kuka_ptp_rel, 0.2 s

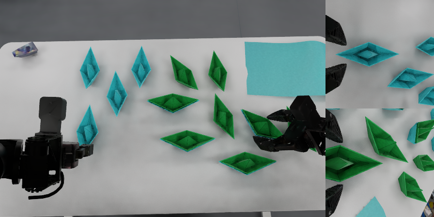R joints -26 -67 48 -93 -43 20 28, 470 -289 23, 42 52 -75, 78 -63 0, 79. L joints -35 70 -52 -127 120 34 66, 382 237 95, 40 -1 -92, -4 -100 0, 37. Camera 152 1 857, 42 1 -91, 1 -100 0

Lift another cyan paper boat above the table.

R: PTP_REL {A1 -0.25, A2 -1.59, A3 -0.74, A4 -2.38, A5 -1.30, A6 1.48, A7 -0.23}
R: GRIP(78.2)
L: PTP_REL {A1 0.44, A2 -1.07, A3 -0.71, A4 1.55, A5 -1.89, A6 -0.08, A7 -1.08}
L: GRIP(37.7)
